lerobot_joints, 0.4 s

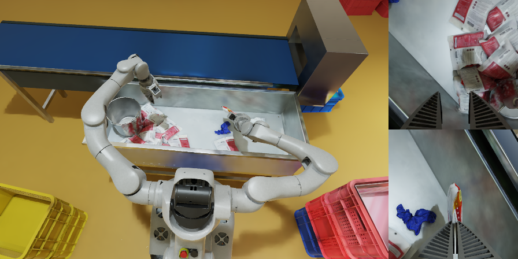R joints 49 -79 -102 -142 71 -61 -24, 583 -222 222, 74 8 -67, 61 -50 61, 4. L joints -63 51 111 -74 -10 -23 -77, 629 277 284, 22 -8 -97, -70 68 -21, 48. Camera -193 -10 1285, 53 3 -85, 8 -100 1
{"right_j1.pos": 48.8, "right_j2.pos": -79.2, "right_j3.pos": -102.4, "right_j4.pos": -142.1, "right_j5.pos": 71.1, "right_j6.pos": -60.6, "right_j7.pos": -24.1, "right_grip.pos": 3, "left_j1.pos": -63.4, "left_j2.pos": 50.9, "left_j3.pos": 111.0, "left_j4.pos": -74.3, "left_j5.pos": -9.5, "left_j6.pos": -22.6, "left_j7.pos": -76.9, "left_grip.pos": 40}

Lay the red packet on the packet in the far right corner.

{"right_j1.pos": 50.5, "right_j2.pos": -70.6, "right_j3.pos": -100.3, "right_j4.pos": -134.5, "right_j5.pos": 91.6, "right_j6.pos": -69.5, "right_j7.pos": -41.9, "right_grip.pos": 0, "left_j1.pos": -68.2, "left_j2.pos": 49.7, "left_j3.pos": 117.1, "left_j4.pos": -77.6, "left_j5.pos": -5.5, "left_j6.pos": -22.5, "left_j7.pos": -76.1, "left_grip.pos": 42}
